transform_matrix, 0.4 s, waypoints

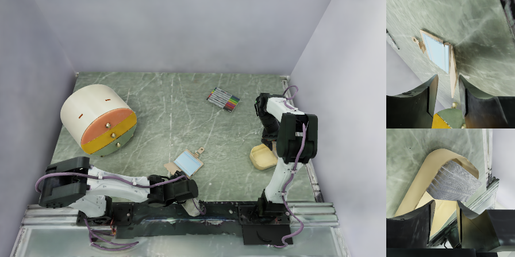R 271 -391 56, -19 -52 -83, -36 -75 55, 36. L 131 20 58, 48 -40 -78, -58 52 -63, 35. Camera -180 10 948, 52 -4 -85, -1 -100 4
right matrix: 0.913 -0.362 -0.190 0.271 -0.406 -0.750 -0.523 -0.391 0.047 0.554 -0.831 0.056; gripper: 0.036
left matrix: -0.657 -0.579 0.482 0.131 -0.753 0.521 -0.401 0.020 -0.019 -0.626 -0.779 0.058; gripper: 0.035

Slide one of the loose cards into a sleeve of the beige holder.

right matrix: 0.913 -0.358 -0.197 0.272 -0.407 -0.751 -0.521 -0.390 0.039 0.555 -0.831 0.053
left matrix: -0.656 -0.553 0.514 0.128 -0.755 0.496 -0.430 0.022 -0.017 -0.669 -0.743 0.056; gripper: 0.021
